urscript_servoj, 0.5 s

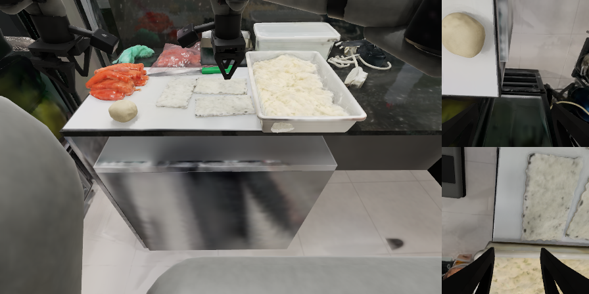R joints -85 5 -63 -68 -6 45 -85, 589 50 180, 10 1 -99, 99 13 10, 44. L joints -57 71 -34 -99 -13 15 -99, 516 390 194, 0 9 -100, -100 -4 -1, 69. Torso joints 709. Base. Camera 66 60 444, 69 1 -72, 0 -100 0
servoj([-1.4918, 0.0931, -1.0910, -1.1804, -0.1061, 0.7808, -1.4808]) # right
rq_move(130) # right
servoj([-1.0005, 1.2438, -0.5872, -1.7263, -0.2275, 0.2576, -1.7218]) # left
rq_move(58) # left
set_torso([0.709])
set_base([0.000, 0.000, 0.0000])

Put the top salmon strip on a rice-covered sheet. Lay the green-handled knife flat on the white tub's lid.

rq_move(127) # right
rq_move(57) # left
set_base([0.025, 0.003, 0.0011])
